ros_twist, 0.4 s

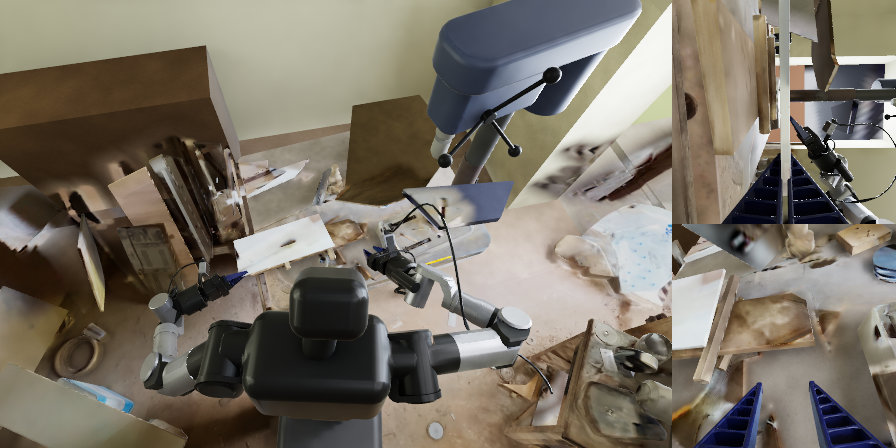R 414 -147 93, 69 50 -53, 43 -87 -26, 39. L 317 290 77, 57 -82 -1, 0 -1 100, 6. Camera -139 -45 1315, 47 2 -88, 3 -100 0

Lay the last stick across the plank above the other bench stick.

right_twist: {linear: {x: -0.002, y: -0.015, z: 0.000}, angular: {x: 0.00, y: 0.00, z: 0.01}}
right_gripper: {position: 0.040}
left_twist: {linear: {x: 0.034, y: -0.104, z: -0.004}, angular: {x: 0.00, y: 0.00, z: 0.00}}
left_gripper: {position: 0.000}
